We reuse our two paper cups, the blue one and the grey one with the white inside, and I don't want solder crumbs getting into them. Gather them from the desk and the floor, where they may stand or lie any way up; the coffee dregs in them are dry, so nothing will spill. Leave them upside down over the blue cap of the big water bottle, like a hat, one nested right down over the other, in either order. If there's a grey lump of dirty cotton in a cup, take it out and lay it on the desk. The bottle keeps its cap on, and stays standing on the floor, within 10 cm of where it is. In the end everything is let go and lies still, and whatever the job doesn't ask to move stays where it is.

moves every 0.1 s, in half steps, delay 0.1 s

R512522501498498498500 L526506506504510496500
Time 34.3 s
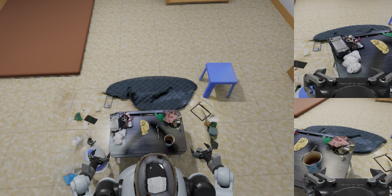C557 R581808350474558577595499533102e580770203 L421813343520557580597497477102e443779200

R524546500494494498500 L551512511508522493500
R542582499488490497500e571486523 L589526518513536487500e434484500
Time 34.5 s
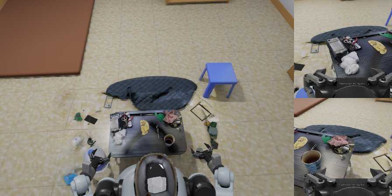C557 R582811350474559576594498534102e582770204 L425814344525555580596496472102e442779200

R556604502486486495500e588486534 L613532523517546485500e413492515
R562620498484486493500 L625544518515552485500
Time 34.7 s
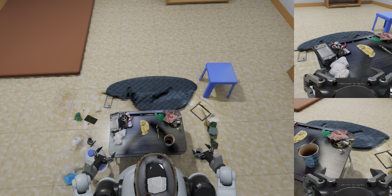C557 R587819351471562573593498538102e589769207 L435815346538548579591495459102e436778201

R562620500484486493500 L627540522517552483500
R560618502484486495500 L625538526517550483500
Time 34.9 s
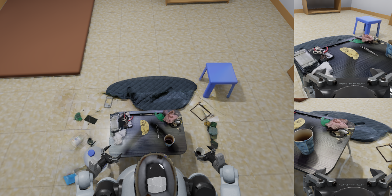C557 R593830351470566568590498543102e597768211 L448819348555541573581493442102e428780205

R560616504484486495500 L623538526517550483500
R560618502484488495500 L622536528517552483500
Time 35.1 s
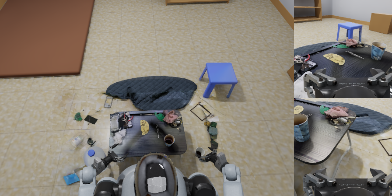C557 R598842351467570563588498547102e603769216 L460822350570533564569493428102e423785213

R560618504484488493500 L622538530517552483500
R558618506488490495500 L622536530517550485500
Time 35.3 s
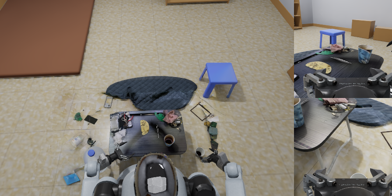C557 R604853351466574558586499551102e608771223 L473825352582524551554495416102e419791224

R556616508494494498500 L622536530517548485500
R552618507 L622536532511528491500
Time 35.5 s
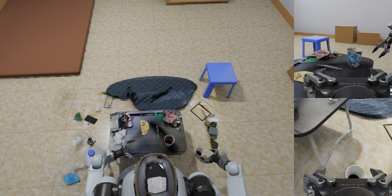C557 R610864352465576555584499555102e611773230 L485828355591517537538498407102e419797237

R545616511 L624538534502508496500e540532559
R529584514 L625530526e542524537
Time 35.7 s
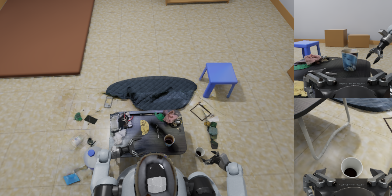C557 R614876353465576554583499555102e612777236 L497832358594514531531500405102e422802246

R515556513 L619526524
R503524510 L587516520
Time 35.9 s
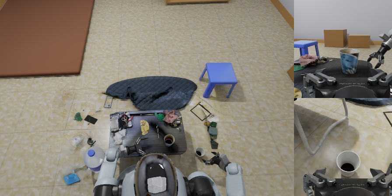C557 R617883354466577554584499555102e612780241 L509835361594513531531500405102e426804250

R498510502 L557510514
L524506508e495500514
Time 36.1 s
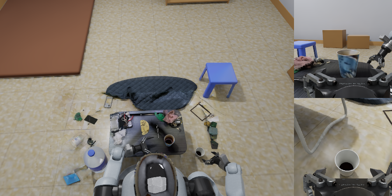C557 R618885355466577554584499555102e611781242 L517837363594513530530500405102e430806252

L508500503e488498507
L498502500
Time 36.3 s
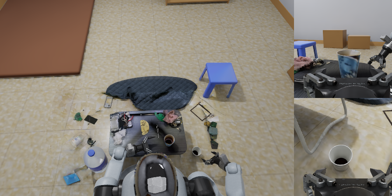C557 R618885355466577554584499555102e611781242 L519837363594513530531500405102e430806253

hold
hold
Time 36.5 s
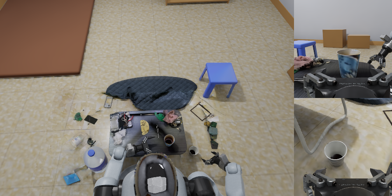C557 R618885355466577554584499555102e611781242 L519837363594513530531500405102e429806254

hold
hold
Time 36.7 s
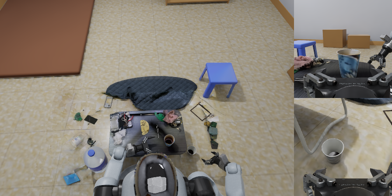C557 R617885355466577554584499555102e611781242 L519837363594513530531500405102e429806254

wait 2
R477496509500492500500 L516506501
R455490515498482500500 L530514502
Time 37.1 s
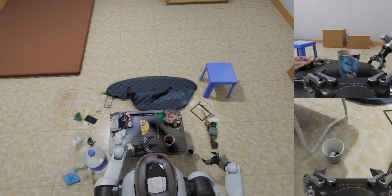C557 R617886354465577554583499555102e611781243 L519837363594513530530500405102e430806254

R434504536500470502500 L550518507
R427524549500466500500 L559518512e508506529
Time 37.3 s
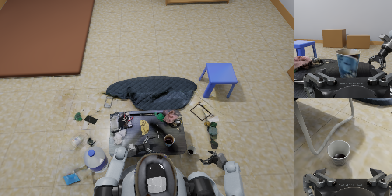C557 R611886356460577550579500562102e612782245 L523839364594513530530500405102e431806255

R430550554500474500500 L565514516e504504536
R436560554500482500500 L565514514
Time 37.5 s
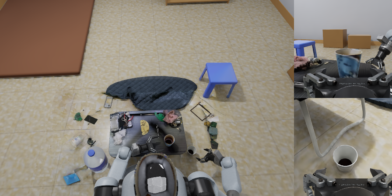C557 R604889360455577545571500570102e612785252 L529840365594513531531500405102e433807258

R445564547500492502500 L559512516
R453558543 L555508516
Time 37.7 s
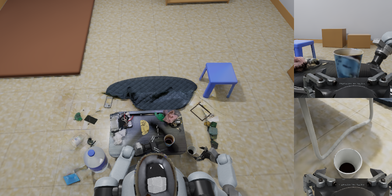C557 R598896365453577542567500574102e609788260 L535842367594513530530500405102e434808261

R472540532 L535508512e490500531
R483524523 L524506508e476496529
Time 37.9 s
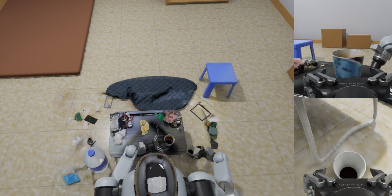C557 R593901368452577542566501575102e606791265 L540842368594512530531500405102e436808264

R497510512500502498460 L506508500500502504460
R500504506500502500460 L504502498500500502460
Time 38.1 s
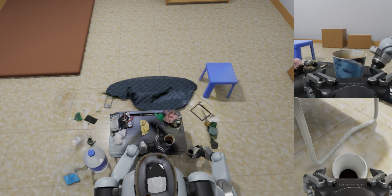C557 R592903370452577542567501575098e605793267 L542843369594513530530500405097e434808266

R502500502500500500460 L500500502500500500461
R502500502500500500477 L500500500500500500480
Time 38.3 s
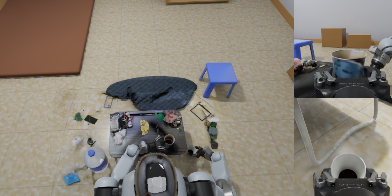C557 R592903370452577542567501574076e605793268 L542843369594513530530500405070e434808267

R500500502500500500477 L500502500500500500487
R500500500500500500477 L500502500500500500487
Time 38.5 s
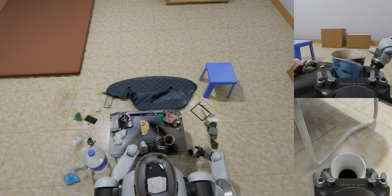C557 R592903370452577542567501574076e605793268 L542843369595513530530500405067e434808267

L500502500500500500487
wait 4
R506474500 L482484497
R512448499 L464464494
R522404501498502504490 L426448491511500511490
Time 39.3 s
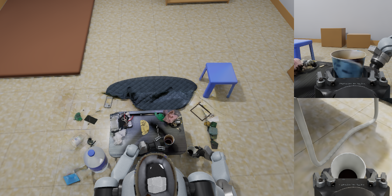C557 R592901370452577542567501574076e606792266 L540842368595514530530499405066e432807266

R524378500493504510490 L403440486521500519490e408468464
R522362501485508521490 L391442485534500534490e394456457
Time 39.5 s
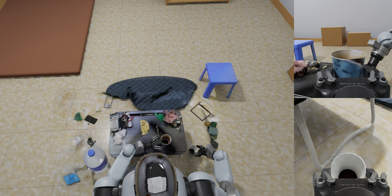C557 R593891369450577541568505573076e609789263 L532837367594517530530505405066e425805263

R518362501478510531490 L397446483545500545490
R512364505476512533490 L399444482549500547490
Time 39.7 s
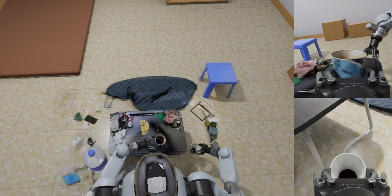C557 R594878369444574537569518570076e614785261 L520834366590527534528521407066e415801259

R510364507476512533490 L397448477547502547490
R496364508476512533490 L397452477545502547490
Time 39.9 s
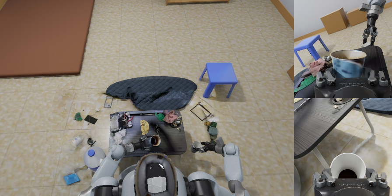C557 R595865368436570532569533564076e617782262 L509830365584537539523542412066e405795254

R488366507474512532490 L397454479547502549490
R470368506476512533490e544448507 L399458478547502549490
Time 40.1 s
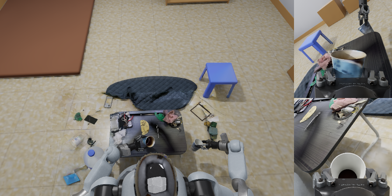C557 R594851368429565528567548557076e621778263 L498826364577544546513559420066e396787249

R460372505476512533490e568408506 L399460476545502547490e438406436
R440394496472508532490 L399464474543502547490e448400433
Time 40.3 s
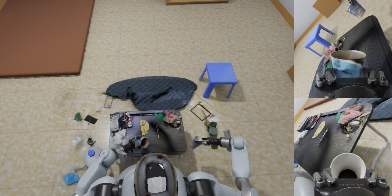C557 R590837370422557528562561549076e626772264 L487823363568549554501573432067e389778243

R427412489468508530490 L397466475543502549490
R407430484466508530490e561356544 L397470475543502549490
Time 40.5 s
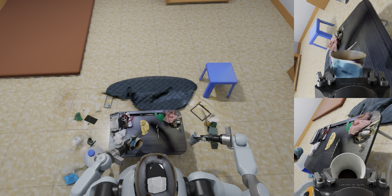C557 R584825372417548527556572541076e633759266 L475820361559551562487582445067e384767237

R391436483466508532490e539386549 L395474475543502549490
R377456486468506534490 L395480473543500549490
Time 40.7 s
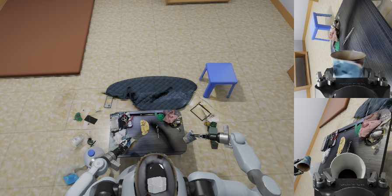C557 R574817372413541526548583529076e639747270 L464817360550550570471587459067e380756231

R372466492470508534490 L391480475543500549490
R368476498472508534490 L391484473541500547490
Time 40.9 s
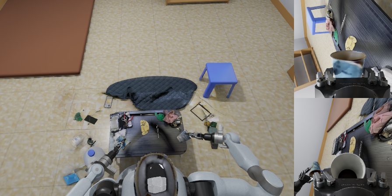C557 R562813371409532526537591518076e640742274 L453814358542546579455586474067e381748223

R364482499474508534490 L385488477541498549490
R362494501474510536490 L383494477541496549490
